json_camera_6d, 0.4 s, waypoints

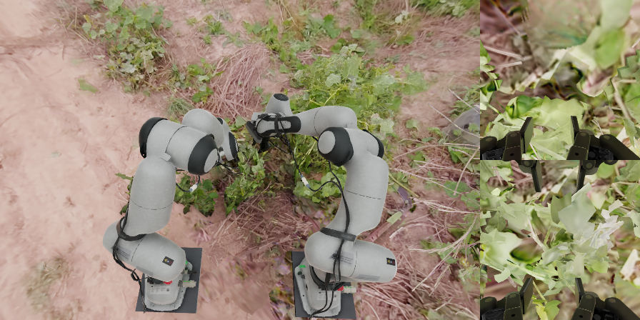R 91 -64 1413, -26 60 76, -50 -75 43, 55. L -25 -15 1377, 21 38 90, -46 -78 43, 49. Camera 1277, 2 -50 -87
{"right": {"position": [0.091, -0.064, 1.413], "rotation": [-0.826, 0.270, -0.495, -0.501, -0.754, 0.426], "gripper": 0.055}, "left": {"position": [-0.025, -0.015, 1.377], "rotation": [-0.864, 0.503, -0.008, -0.457, -0.778, 0.432], "gripper": 0.049}}

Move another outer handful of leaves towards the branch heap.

{"right": {"position": [0.101, -0.050, 1.450], "rotation": [-0.837, 0.233, -0.495, -0.470, -0.769, 0.433], "gripper": 0.054}, "left": {"position": [-0.042, 0.020, 1.403], "rotation": [-0.860, 0.509, -0.024, -0.464, -0.763, 0.450], "gripper": 0.049}}
